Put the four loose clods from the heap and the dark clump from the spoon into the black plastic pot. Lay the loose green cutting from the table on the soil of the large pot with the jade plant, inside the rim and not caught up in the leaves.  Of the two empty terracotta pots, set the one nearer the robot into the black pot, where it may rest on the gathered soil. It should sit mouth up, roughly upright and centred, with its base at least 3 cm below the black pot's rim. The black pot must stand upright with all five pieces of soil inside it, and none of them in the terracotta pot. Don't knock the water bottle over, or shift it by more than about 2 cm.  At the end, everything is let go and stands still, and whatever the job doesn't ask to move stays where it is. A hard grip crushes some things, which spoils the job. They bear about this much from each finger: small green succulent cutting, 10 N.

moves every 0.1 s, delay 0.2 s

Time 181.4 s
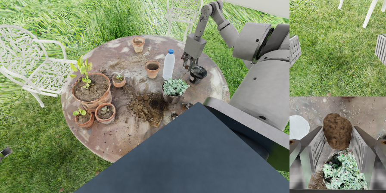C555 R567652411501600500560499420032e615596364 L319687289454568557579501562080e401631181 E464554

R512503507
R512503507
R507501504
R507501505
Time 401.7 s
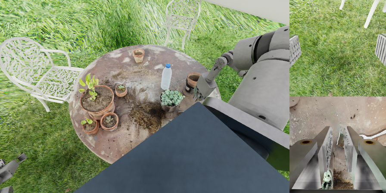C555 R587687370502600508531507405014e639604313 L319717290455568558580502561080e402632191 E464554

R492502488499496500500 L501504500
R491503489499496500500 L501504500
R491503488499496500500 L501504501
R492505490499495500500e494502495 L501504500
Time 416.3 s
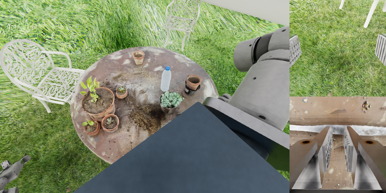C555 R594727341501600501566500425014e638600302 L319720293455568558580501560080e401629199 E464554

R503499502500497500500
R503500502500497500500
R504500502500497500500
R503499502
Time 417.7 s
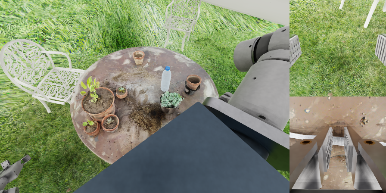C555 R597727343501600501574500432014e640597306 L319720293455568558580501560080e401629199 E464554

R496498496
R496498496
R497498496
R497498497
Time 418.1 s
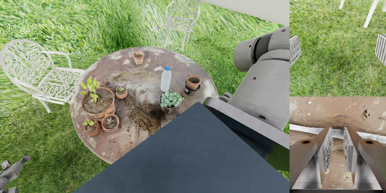C555 R595726342500600501574500432014e640598305 L319720293455568558580501560080e401629199 E464554

R497499497
R497499497
R498499498
R499500498
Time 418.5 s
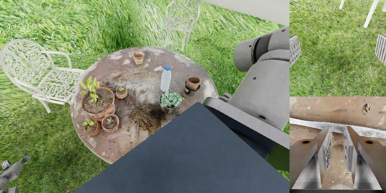C555 R594726340500600501574500432014e639598304 L319720293455568558580501560080e401629199 E464554

R498502498
R498503498
R498502498
R498502498
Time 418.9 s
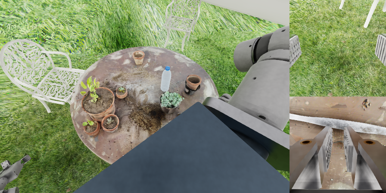C555 R593726339500600501574500432014e639598303 L319720293455568558580501560080e401629199 E464554

R498503498
R498503498
R499501498
hold
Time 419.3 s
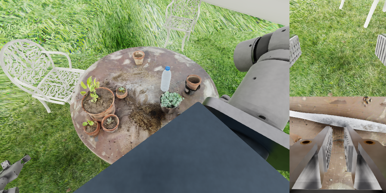C555 R593728338501600501574500432014e638599302 L319720293455568558580501560080e401629199 E464554

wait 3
R495500503
R490500505
R490499505
R492499506
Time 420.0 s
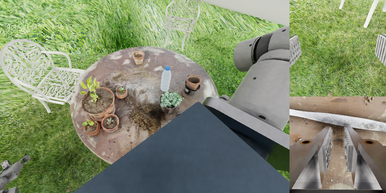C555 R592728338501600501574500432014e637600303 L319720293455568558580501560080e401629199 E464554

R493500507
R493501507
R494500506
R498500506
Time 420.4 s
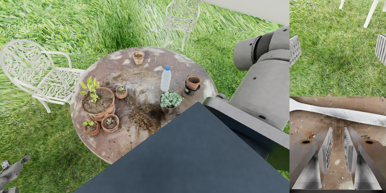C555 R588728341500600501574500432014e636602304 L319720293455568558580501560080e401629199 E464554

R502500506
R504500505
R504499504
R504499504
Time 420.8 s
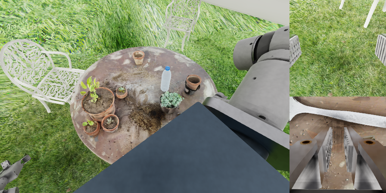C555 R588728343500600500573500432014e635603306 L319720293455568558580501560080e401629199 E464554

R503500504
R503500503
R503500503
R503500503
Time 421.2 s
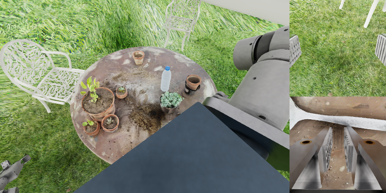C555 R589728344500600500573500432014e635602307 L319720293455568558580501560080e401629199 E464554

R502499502
R502499502
R503500503
R503500503
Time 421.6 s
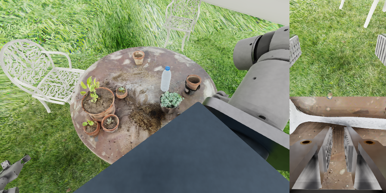C555 R590728345500600500573500432014e636602308 L319720293455568558580501560080e401629199 E464554

R503499503
R503499503
R503500503
R502500502
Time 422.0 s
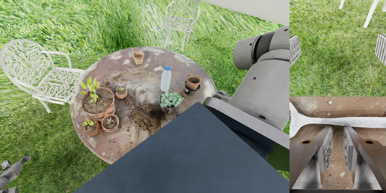C555 R591728346500600500573500432014e636601309 L319720293455568558580501560080e401629199 E464554

hold
hold
hold
R498494499500498500540
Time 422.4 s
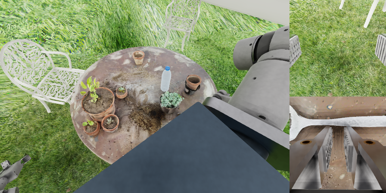C555 R591728347501600500573500432014e637601310 L319720293455568558580501560080e401629199 E464554

R496488497500497500540
R497486497500497500540
R497487497500497500524
R498490498500498500512
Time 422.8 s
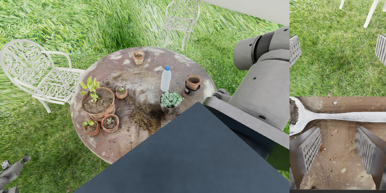C555 R590724346500600500576500435054e638600310 L319720293455568558580501560080e401629199 E464554

R495491498500492500505
R492491498500486500500
R493493498500489500500
R493493498500488500500
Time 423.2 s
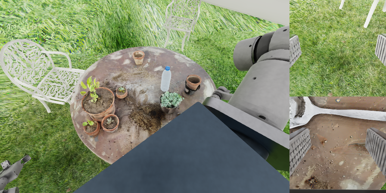C555 R588721346500600501581500441064e639598311 L319720293455568558580501560080e401629199 E464554

R491491497500484500500
R493494499500489500500
R493494499500489500500
R491492498500484500500
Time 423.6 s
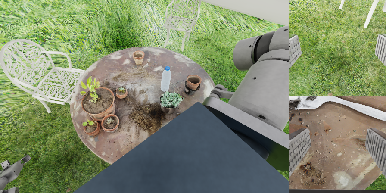C555 R585718345500600501591500458064e641596316 L319720293455568558580501560080e401629199 E464554

R493495499500489500500
R492496500500489500500
R489495499501484500500
R492496500501489500500
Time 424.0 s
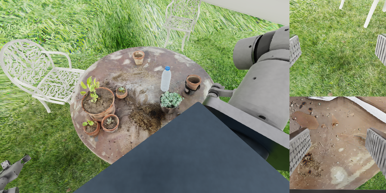C555 R582715344500600500597500475064e640595321 L319720293455568558580501560080e401629199 E464554

R491497500500489500500
R488496500500484500500
R491497501501489500500
R492498501501490500500
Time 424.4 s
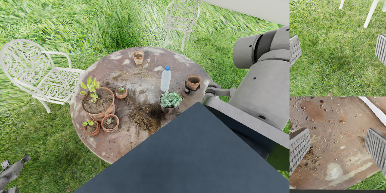C555 R578714344500600501600500495064e639595325 L319720293455568558580501560080e401629199 E464554

R488498500500485500500
R491498501500489500500
R490498502501489500500
R488499501501485500500
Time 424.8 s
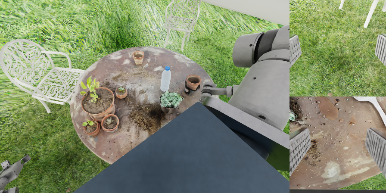C555 R574713344500600502599500513064e637595330 L319720293455568558580501561080e401629199 E464554

R490499501501489500500
R490499501501489500500
R487499501500485500500
R489499501500489500500
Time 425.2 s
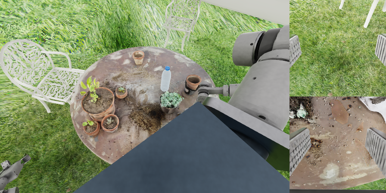C555 R570713344500600503595499531064e635596334 L319720293455568558580501561080e401629199 E464554

R489500502501489500500
R487500502501485499500
R489499502501489500500e490501515
R489500502501490500500
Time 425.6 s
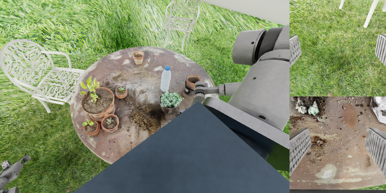C555 R565713345500600504586498552064e631597340 L319720293455568558580501561080e401629199 E464554

R490500501501487499500
R489500502501488500500
R490500502500489500500
R491500501500490499500
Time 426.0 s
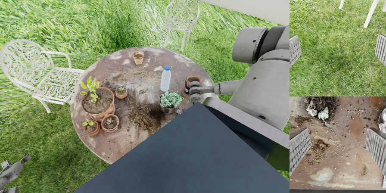C555 R561713346500600505577497564064e627598344 L319720293455568558580501561080e401629199 E464554

R490499502501491500500
R491499501501492500500
R493500500501492500500e491499512
R493500500500493500500e491498513
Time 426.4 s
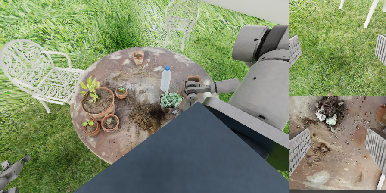C555 R557713346499600506566496575064e623599348 L319720293455568558580501561080e401629199 E464554

R494500502500493499500
R494500502501494500500
R495500501501495500500
R496500500500495500500
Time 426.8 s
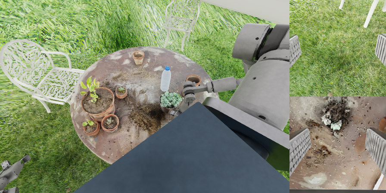C555 R554713346499600506559495581064e621599351 L319720293455568558580501561080e401629199 E464554

R496499500500496500500
R497499501500496499500e494498509
R496500501500496500500e493497510
R495500502501496500500
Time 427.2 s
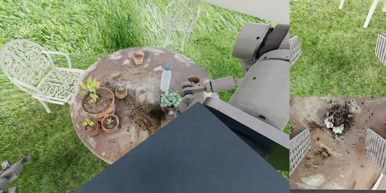C555 R552713346499600506553495585064e619599353 L319720293455568558580501561080e401629199 E464554

R496500500501495500500
R495500500500495500500
R496500500500496499500
R496499501500496500500
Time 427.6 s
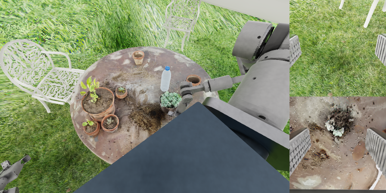C555 R551713347499600507547494588064e617599355 L319720293455568558580501561080e401629199 E464554

R496499500500496500500e494497509
Re495497508
hold
hold
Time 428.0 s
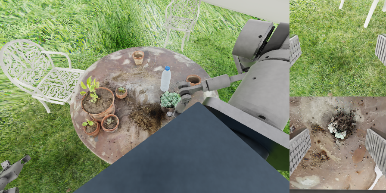C555 R550713346499600507542494590064e615599357 L319720293455568558580501561080e401629199 E464554

hold
R501506502500500502500
R502511503499499503500
R505512503499499503500
R503509503
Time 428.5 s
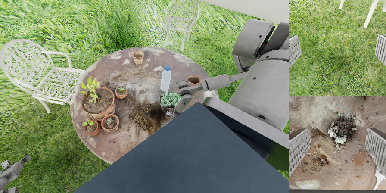C555 R549714347497600507542495591064e615598358 L319720293455568558580501561080e401629199 E464554

R503509502499500501500
R500509501
R501508501500500501500
R500507501
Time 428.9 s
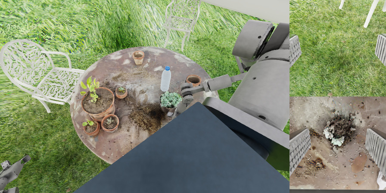C555 R550719348494600506542497591064e616598357 L319720293455568558580501561080e401629199 E464554

R501507501500499501500
R500506500
R501505500
R501505500499500501500
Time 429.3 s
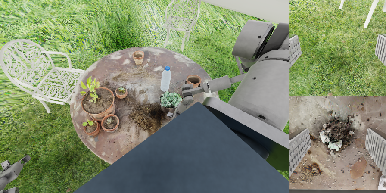C555 R550722349492600506541498591064e616598356 L319720293455568558580501561080e401629199 E464554

R500505501
R501504501
R500503500
R500503500
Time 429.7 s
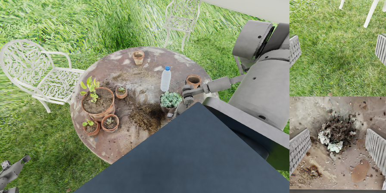C555 R551724349491599505541499591064e616599356 L319720293455568558580501561080e401629199 E464554

R500503500
R500504500
R499504500
R499504500
